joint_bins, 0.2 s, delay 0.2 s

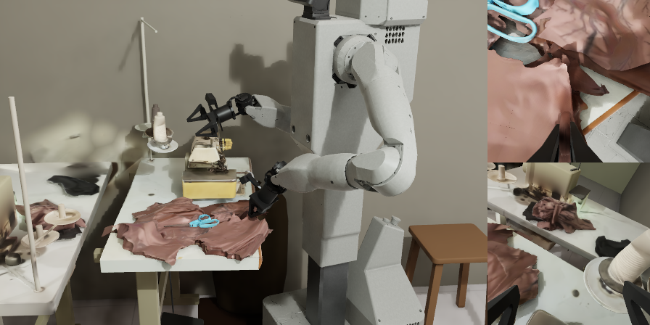R joints 25 -17 -2 141 4 -45 2, 447 -257 292, 94 -2 -33, 9 -94 33, 89. L joints 37 60 -88 -125 60 34 -22, 342 65 64, 33 -47 -82, -81 -58 1, 9. Camera 971 1694 886, -32 -88 -34, -94 35 0

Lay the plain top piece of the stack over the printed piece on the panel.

128 128 128 128 128 128 128 253 129 127 128 128 128 128 129 0
